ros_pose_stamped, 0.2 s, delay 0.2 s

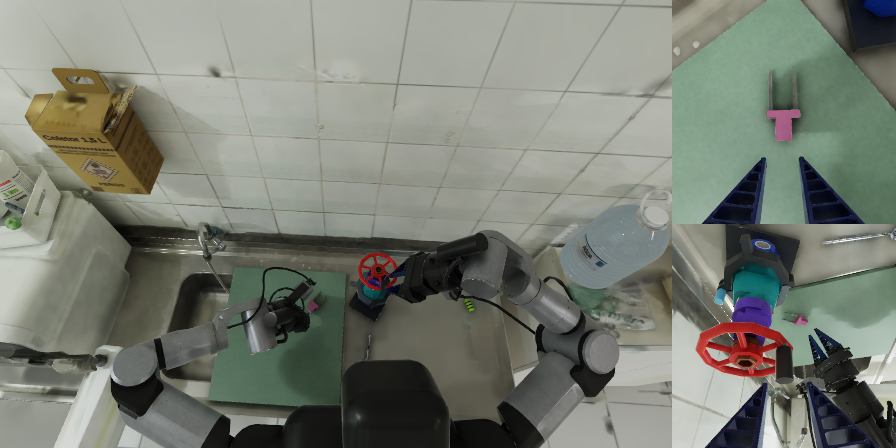R 369 -84 290, 16 46 -87, -95 32 0, 35. L 367 159 58, 37 -33 -87, -67 -74 -1, 30. Camera 58 50 1170, 48 0 -88, -2 -100 -1
right_pose: {position: {x: 0.3688, y: -0.0836, z: 0.2902}, orientation: {x: -0.566, y: 0.784, z: 0.147, w: 0.206}}
right_gripper: {position: 0.0351}
left_pose: {position: {x: 0.3673, y: 0.1588, z: 0.0584}, orientation: {x: 0.902, y: -0.348, z: 0.240, w: 0.089}}
left_gripper: {position: 0.0296}

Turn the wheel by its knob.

right_pose: {position: {x: 0.3723, y: -0.0792, z: 0.2772}, orientation: {x: -0.566, y: 0.784, z: 0.147, w: 0.206}}
right_gripper: {position: 0.0349}
left_pose: {position: {x: 0.3666, y: 0.1576, z: 0.0579}, orientation: {x: 0.901, y: -0.350, z: 0.239, w: 0.090}}
left_gripper: {position: 0.0299}
